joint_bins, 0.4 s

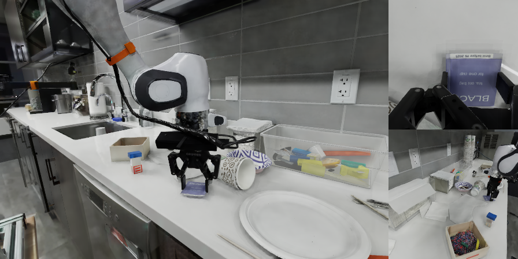R joints -2 7 -14 -141 4 148 -55, 463 -141 13, 1 1 -100, -56 83 0, 64. Camera 152 -517 294, 62 75 -23, 76 -65 -4

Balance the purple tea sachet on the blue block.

130 103 127 131 116 101 139 160
